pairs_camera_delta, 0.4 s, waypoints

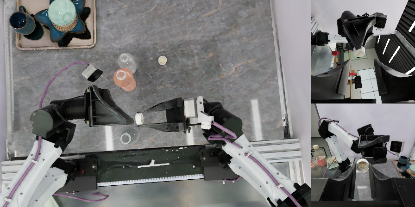R -29 38 574, -94 6 -32, -9 -99 7, 28. L -78 37 577, 98 -9 -16, -17 -6 -98, 54. Camera 931, -1 -6 -100

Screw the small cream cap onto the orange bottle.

R: position x=-1 y=-2 z=-5 rotation rx=-0.4 ry=-0.5 rz=+0.3 grip=-28 | L: position x=+17 y=-2 z=+1 rotation rx=+0.0 ry=+0.0 rz=+0.1
